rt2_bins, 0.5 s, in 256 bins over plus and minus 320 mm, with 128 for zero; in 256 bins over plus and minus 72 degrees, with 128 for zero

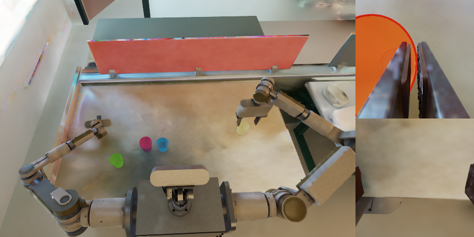R 423 -371 402, 0 -1 -100, 3 -100 1, 84. L 635 496 87, 48 21 -85, 17 -98 -14, 4. Camera -141 16 1335, 54 -3 -84, -4 -100 1

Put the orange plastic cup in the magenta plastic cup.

0 130 126 124 129 127 128 122 128 127 132 128 128 128 255
